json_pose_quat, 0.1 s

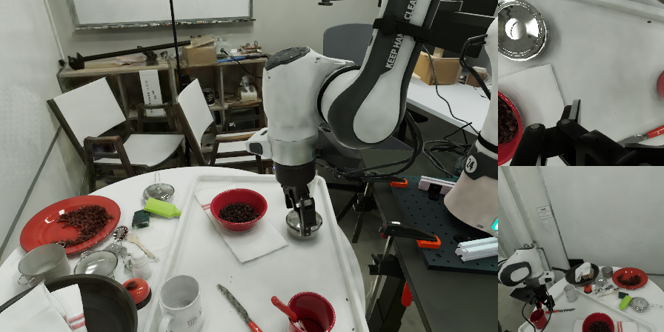R 384 60 193, -13 -3 -99, -31 95 1, 83. Camera 434 572 638, 9 -85 -52, -99 -10 0
{"arm": {"position": [0.384, 0.060, 0.193], "rotation": [0.065, 0.155, -0.986, 0.006], "gripper": 0.083}}

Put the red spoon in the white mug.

{"arm": {"position": [0.396, 0.095, 0.201], "rotation": [0.070, 0.173, -0.982, 0.011]}}
